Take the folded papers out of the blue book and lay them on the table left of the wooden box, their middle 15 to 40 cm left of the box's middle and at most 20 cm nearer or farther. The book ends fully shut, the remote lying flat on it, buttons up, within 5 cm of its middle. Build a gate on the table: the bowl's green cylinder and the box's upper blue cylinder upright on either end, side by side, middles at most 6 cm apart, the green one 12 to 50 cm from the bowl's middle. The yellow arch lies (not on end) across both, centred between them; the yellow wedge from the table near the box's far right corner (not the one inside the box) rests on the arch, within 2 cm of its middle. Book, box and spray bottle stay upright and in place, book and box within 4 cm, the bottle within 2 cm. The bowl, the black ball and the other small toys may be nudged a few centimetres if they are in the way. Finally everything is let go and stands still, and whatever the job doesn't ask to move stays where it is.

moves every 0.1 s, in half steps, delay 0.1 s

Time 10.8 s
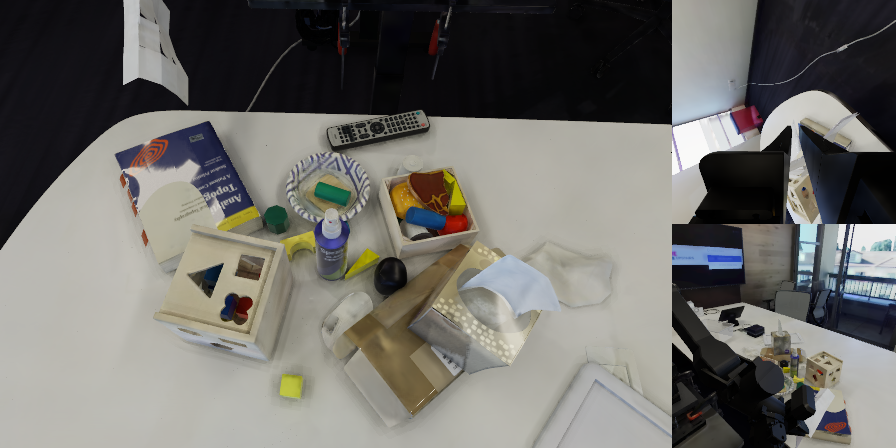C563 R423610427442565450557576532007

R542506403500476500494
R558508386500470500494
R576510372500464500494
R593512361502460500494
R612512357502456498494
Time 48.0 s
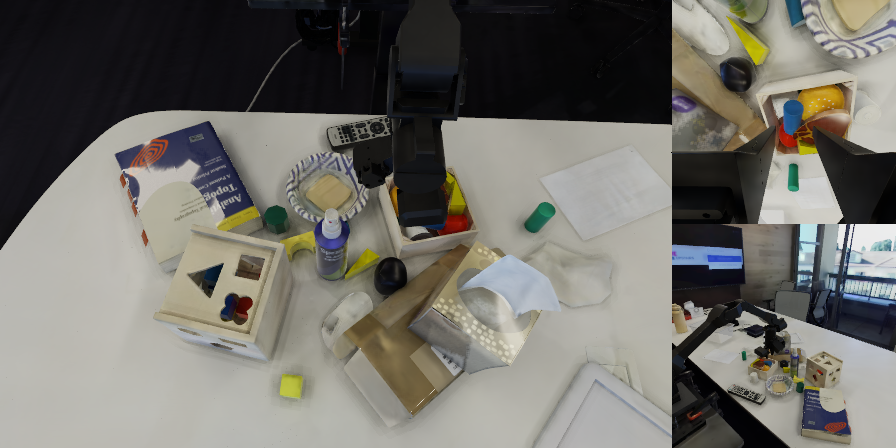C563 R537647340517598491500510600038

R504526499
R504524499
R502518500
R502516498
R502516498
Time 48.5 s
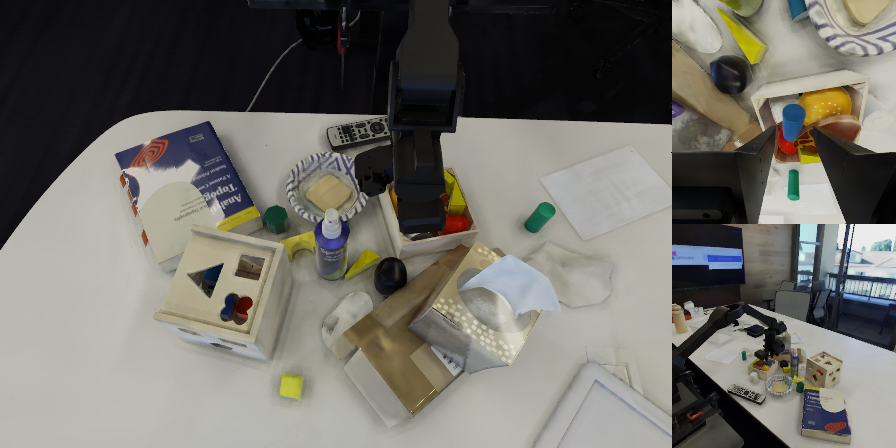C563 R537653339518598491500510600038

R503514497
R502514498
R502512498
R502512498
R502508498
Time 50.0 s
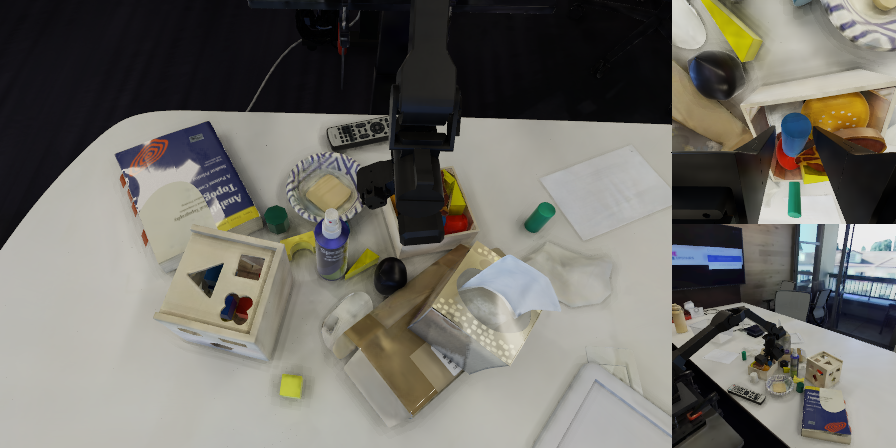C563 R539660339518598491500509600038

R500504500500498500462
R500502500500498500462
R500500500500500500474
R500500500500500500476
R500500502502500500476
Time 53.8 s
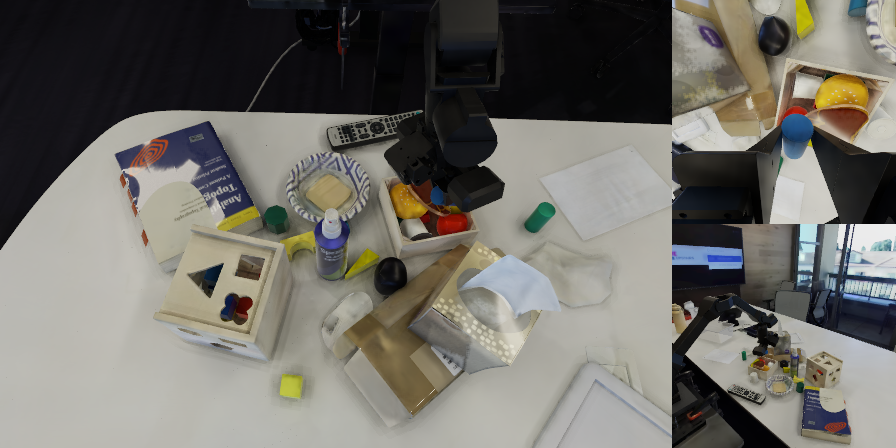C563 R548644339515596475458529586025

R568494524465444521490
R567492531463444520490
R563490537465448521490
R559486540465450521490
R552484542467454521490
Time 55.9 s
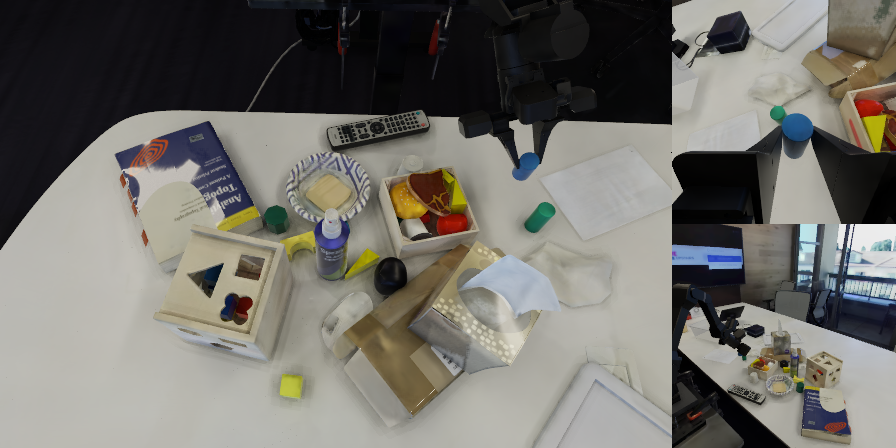C563 R584645353527570434404524486025

R565556492467468519490
R557550501469472518490
R544540504477480513490
R528524504484488509490
R512510503493496503490
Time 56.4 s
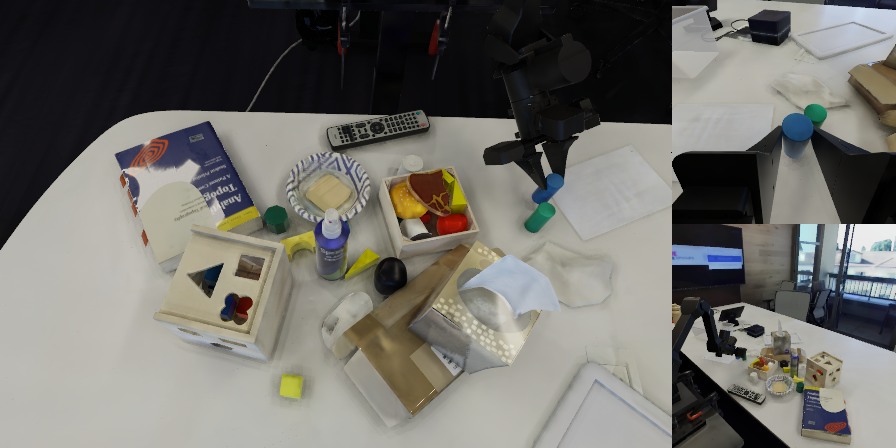C563 R598657352536558426409504459025

hold
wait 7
R500504500
R498508500
R500510500
R500510500
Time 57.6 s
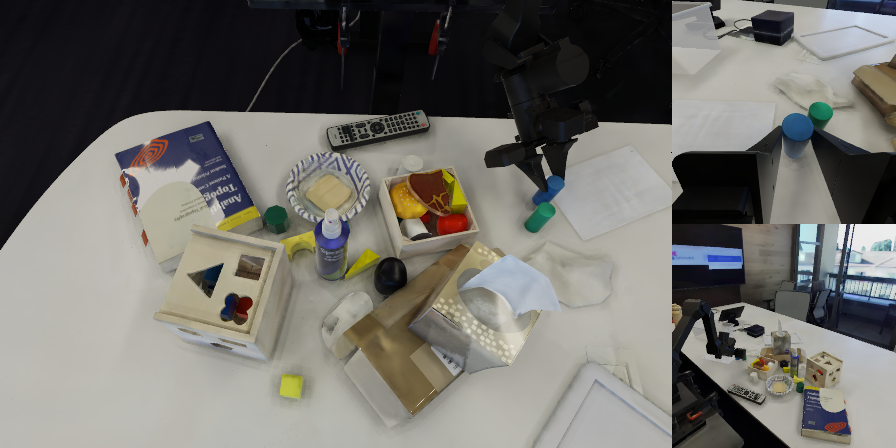C563 R598659352536557426409502458025

R500510500
R500508500
R500506500
R500508500498500500490
R500508500
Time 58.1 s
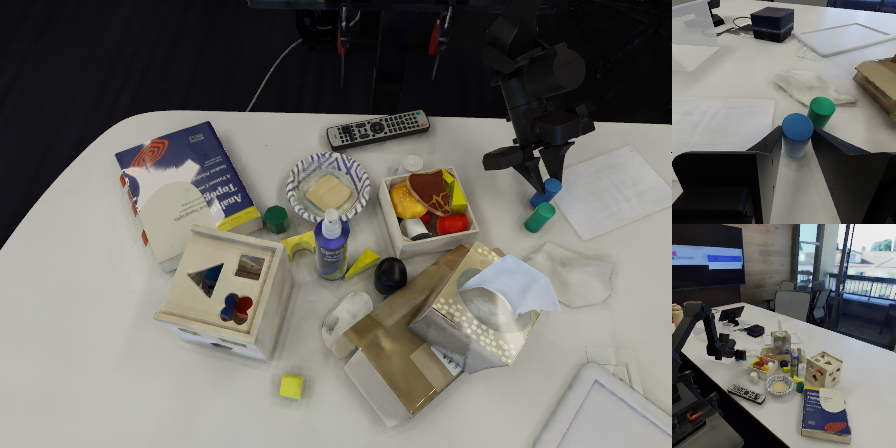C563 R598661352536557426409502458025

R500508500
R502508500
R502510500
R500510500
R500506500
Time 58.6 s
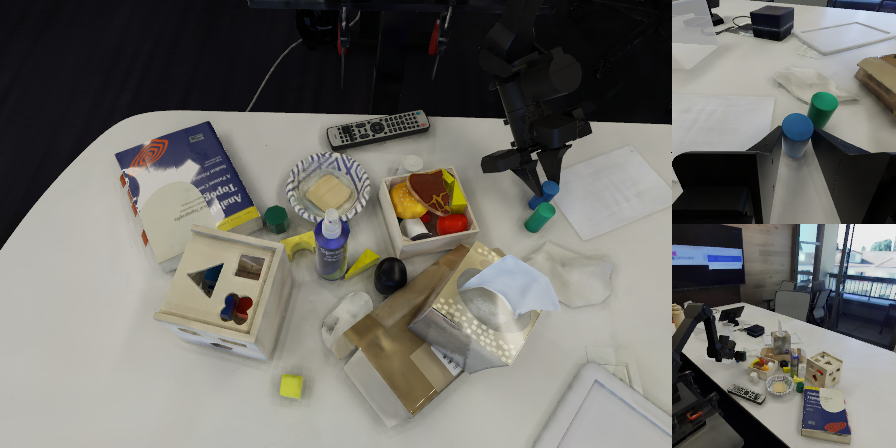C563 R598663352536556425409502458025

R500504502
hold
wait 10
R500502500500498500515
R498502500500500500515
R500500500500500498515
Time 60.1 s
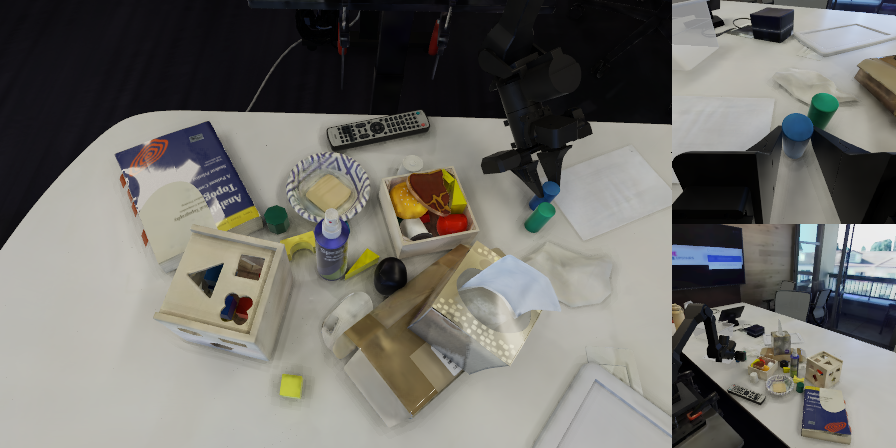C563 R598663352536555425409502458032

hold
R502496498
hold
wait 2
R496490507
R493482515
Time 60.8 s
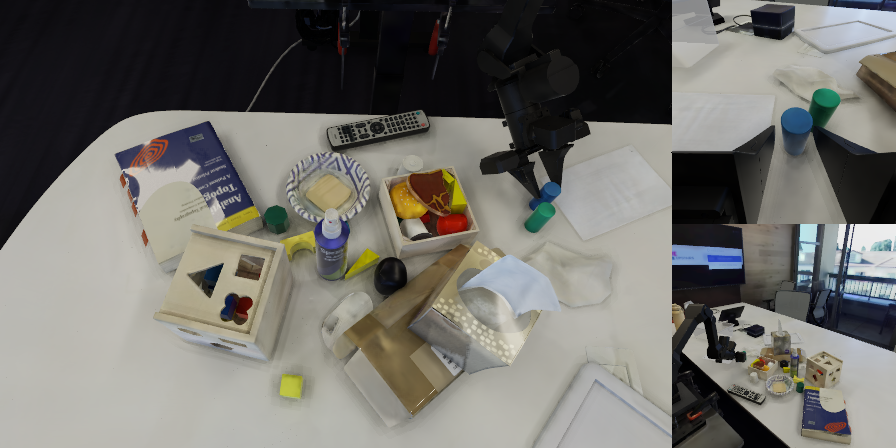C563 R598664353536556425409503458039

R489480520
R491480521
R490484516
R493480511
R493476511
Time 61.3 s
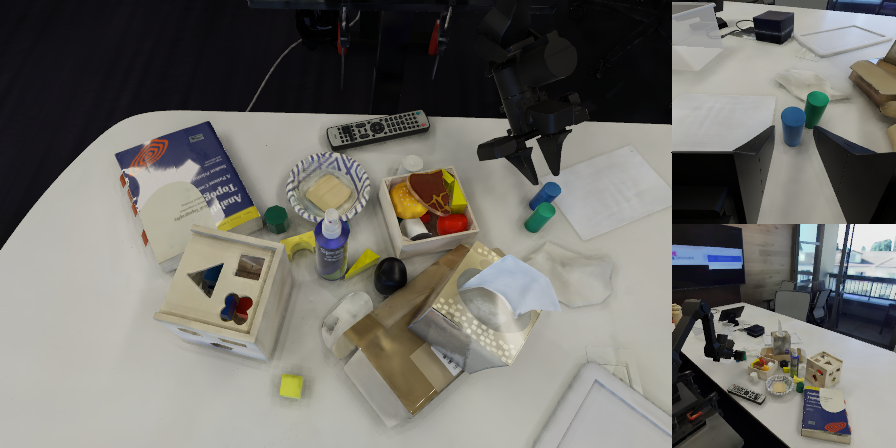C563 R596659356537555425409503458039

R494472509
R496474509
R499484506500500500534
R498496502500500500534
R500502500500500500521
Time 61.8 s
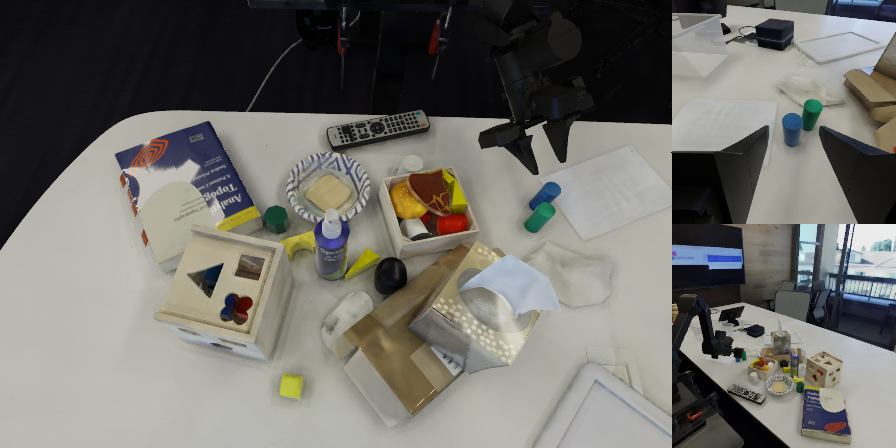C563 R595653358537555425410503457052

hold
hold
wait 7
R498498498500502500500
R493498494505506497500
R484496488508510492500
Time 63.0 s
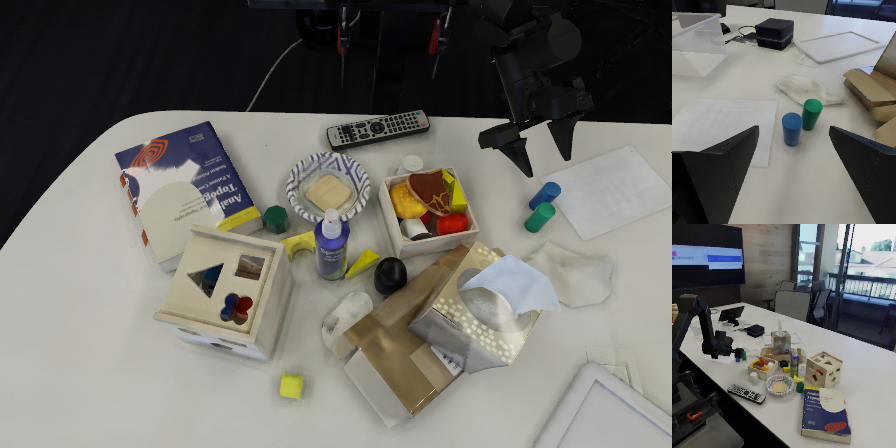C563 R595653358536556425409503458073

R476494480511516486500
R469492475517522481500
R461490471519526478500
R454488469520530474500
R445488469523534470500
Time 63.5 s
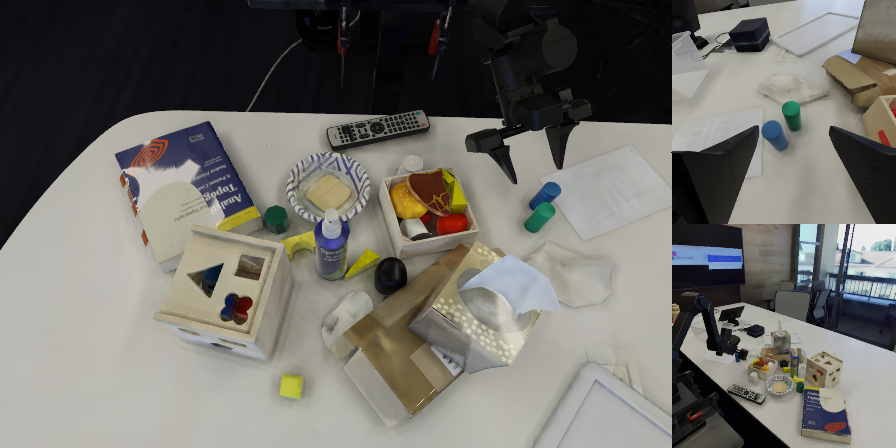C563 R588652353531560427405520477073

R440484468525540469500
R433482469528544467500
R429478470527546463500
R424476475527548461500
R421472478527550461500
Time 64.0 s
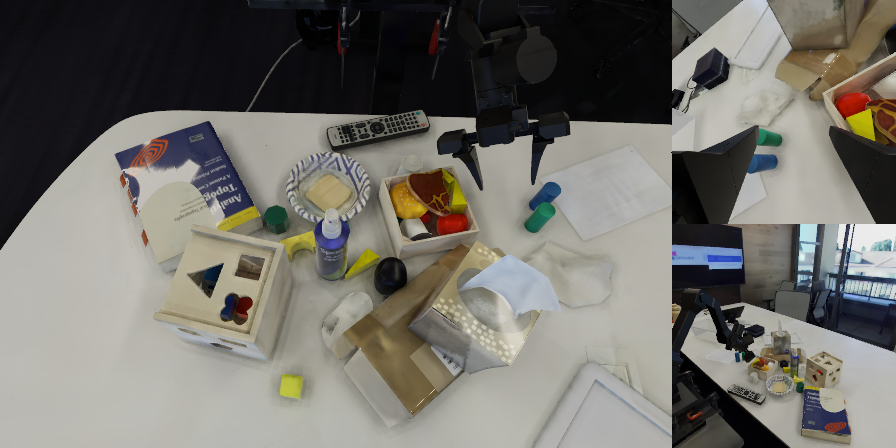C563 R572648345522569431414547519073

R418470482527554461500
R417468487525554461500
R415468493523556460500
R419466496523556462500
R421466503520554464500
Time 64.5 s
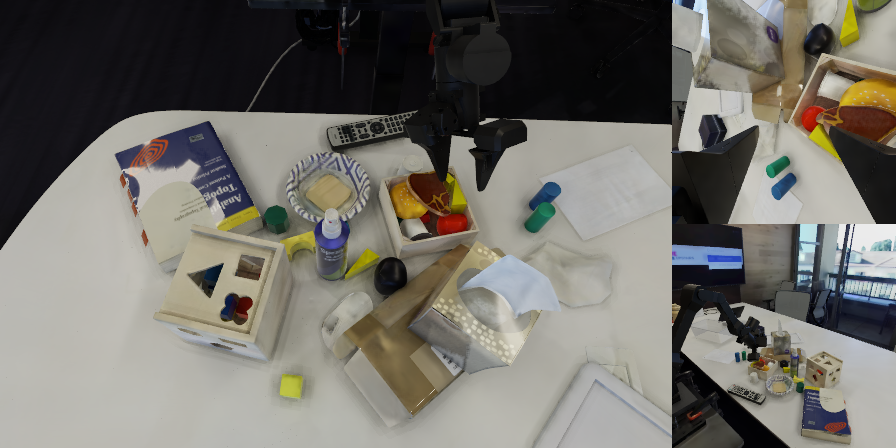C563 R551640342515577438453561564073

R427464506520552466500
R430466511518550467500
R436466512515548469500
R442470514514544472500
R451472516512538476500
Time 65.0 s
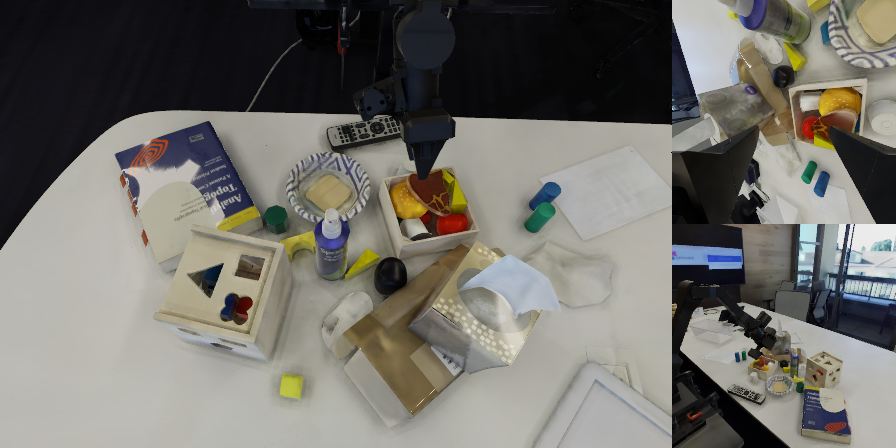C563 R534632345511583445504555583073

R460476516511532480500
R466480513508528483500
R478484507505520487500
R487492505504512493500
R495496503
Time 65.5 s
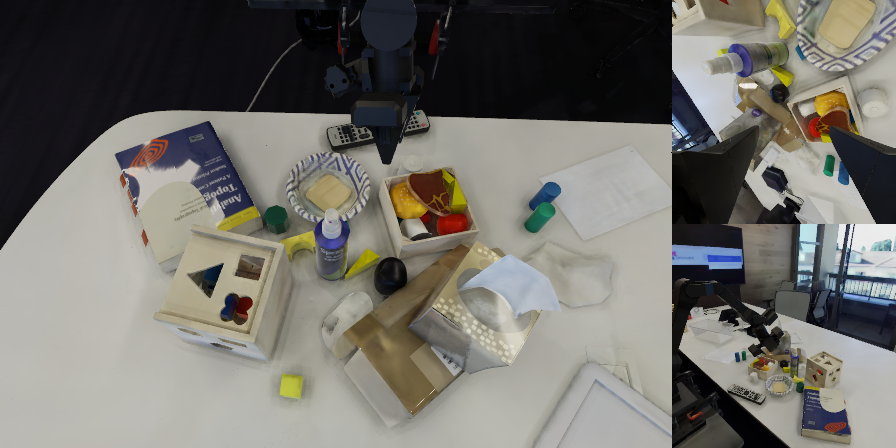C563 R525627348509585448532547582073

hold
hold
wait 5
R493504494500504498500
R479514485504514491500
R461526471508528483500
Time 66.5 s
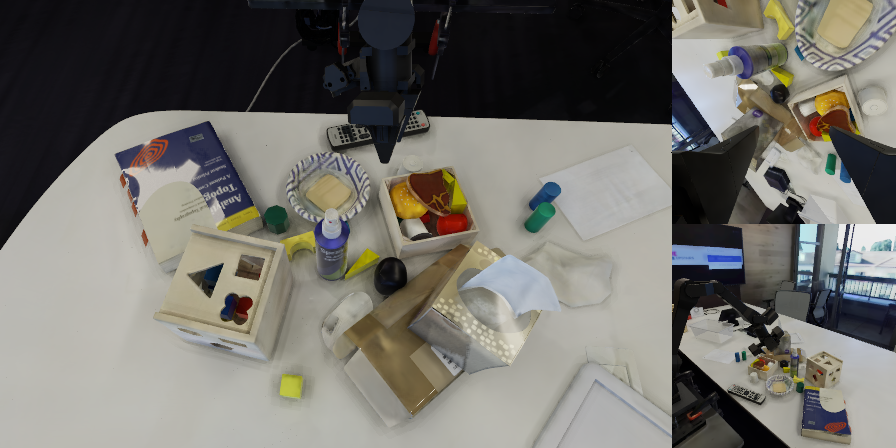C563 R524627347509585449535546582073

R441540460512542476500
R426554457513552468500
R415564458516558465500
R409572465516562465500
R410576474516562467500
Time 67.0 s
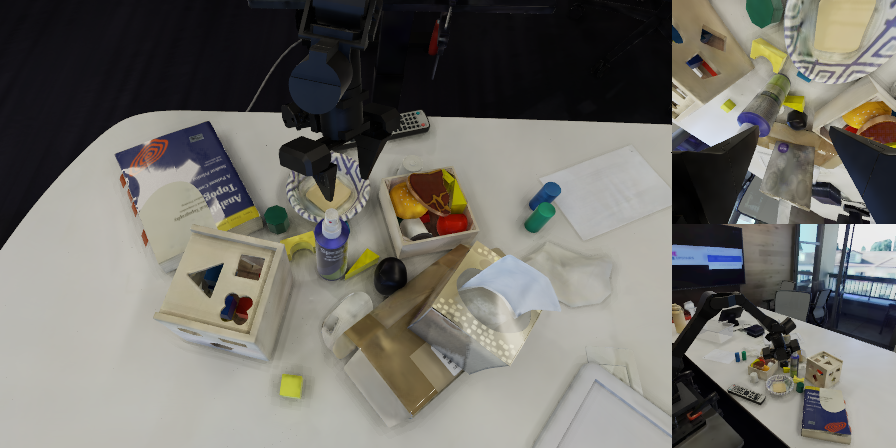C563 R509638339509588454570528566073

R416576483513558468500
R428566490512550472500
R446552496509538479500
R466534498505524487500
R490514500501508494500
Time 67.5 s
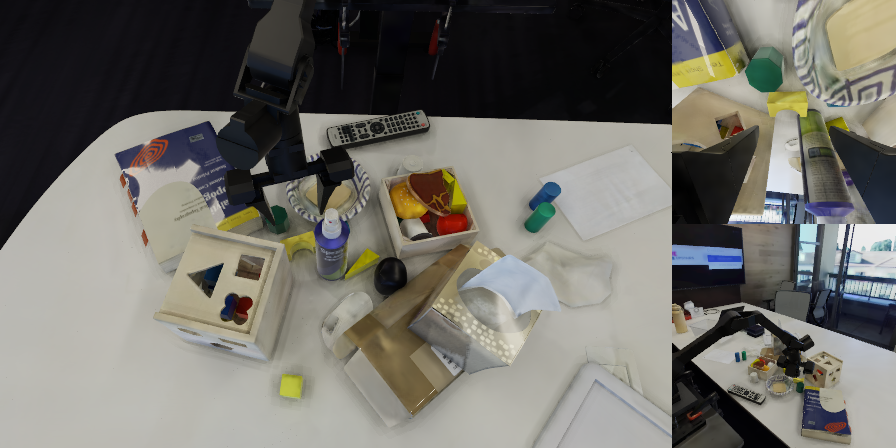C563 R489656335510591460597501526073

hold
hold
hold
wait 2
R501510496
R502522492
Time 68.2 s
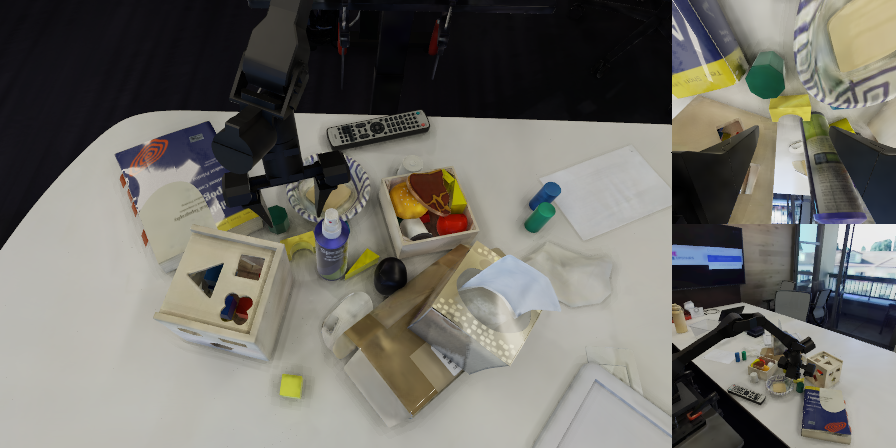C563 R489657335511591460597499524073

R500524490
R500524490
R500518492
R499516494
R499516494
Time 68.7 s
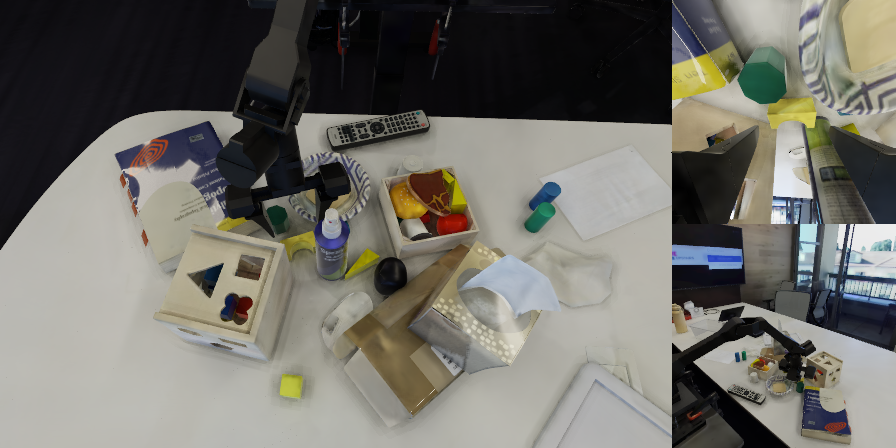C563 R489662333511591460597499524073

R499516494
R501514494502502500500
R501512494
R499508494
R499510496
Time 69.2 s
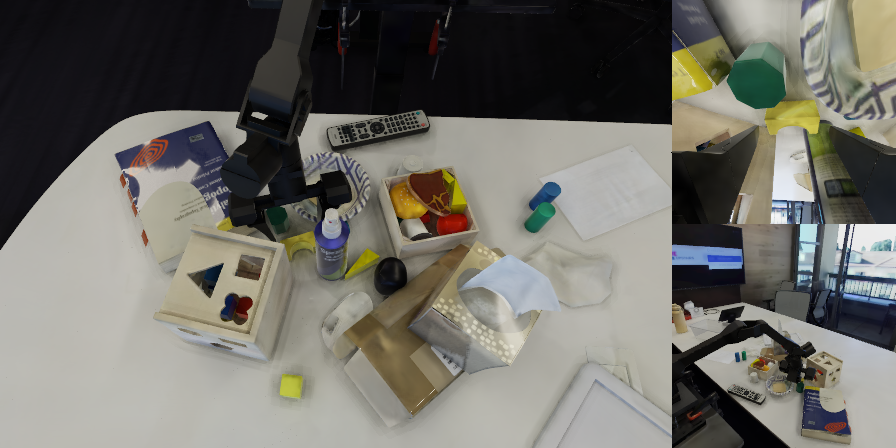C563 R490666332510591460597499524073

R500508498
R500508498
R500508498
R498508498
R501510496
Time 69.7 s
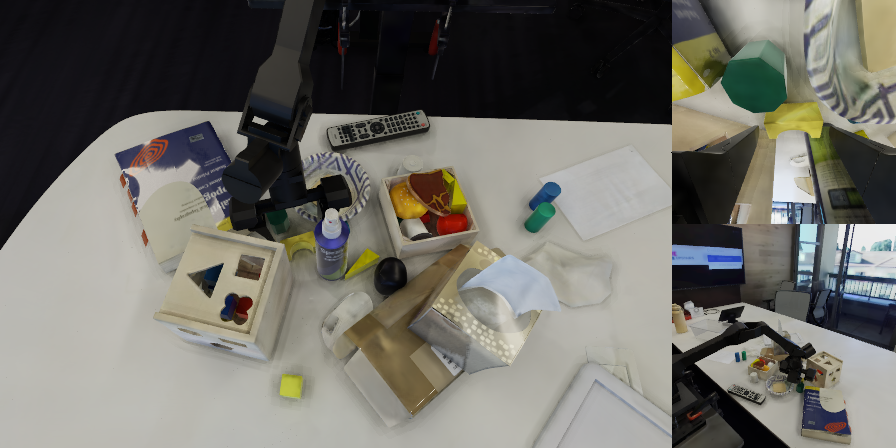C563 R490668331510591461597499524073

R501510496
R501510496
R499510496
R499510496
R500508498
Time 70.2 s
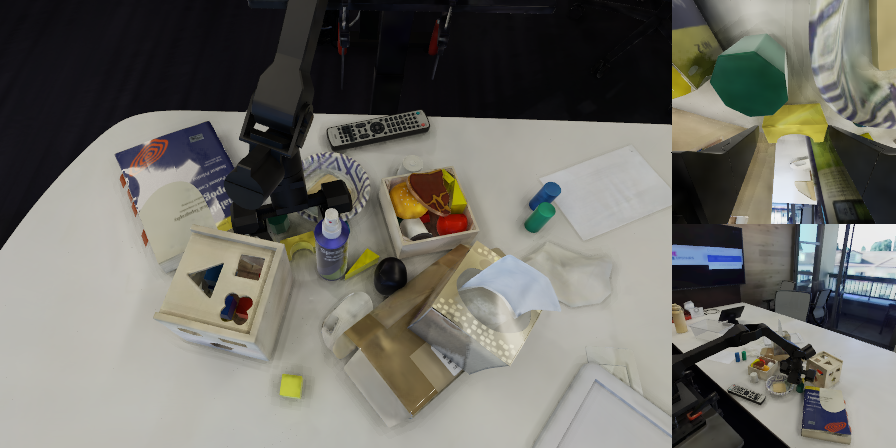C563 R490670330510591460597499524073

R500506500
R498502500500500502460
R496500499500500502460
R498502500500500500460
R500502500500500500460
